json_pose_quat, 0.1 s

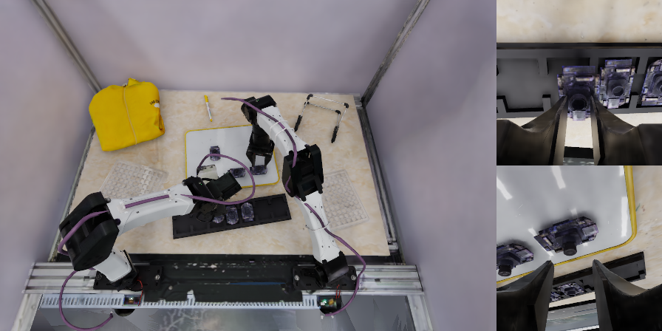R 385 -107 55, -11 -8 -99, -23 -97 10, 40. L 202 41 58, 36 -1 -93, 20 -98 9, 22. Camera -82 -48 931, 46 -2 -89, 0 -100 2
{"right": {"position": [0.385, -0.107, 0.055], "rotation": [0.046, 0.991, -0.120, -0.048], "gripper": 0.040}, "left": {"position": [0.202, 0.041, 0.058], "rotation": [0.024, 0.977, 0.106, 0.181], "gripper": 0.022}}

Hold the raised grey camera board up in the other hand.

{"right": {"position": [0.386, -0.098, 0.092], "rotation": [-0.006, 0.996, -0.089, 0.019], "gripper": 0.080}, "left": {"position": [0.207, 0.039, 0.088], "rotation": [0.071, 0.971, 0.111, 0.200], "gripper": 0.000}}
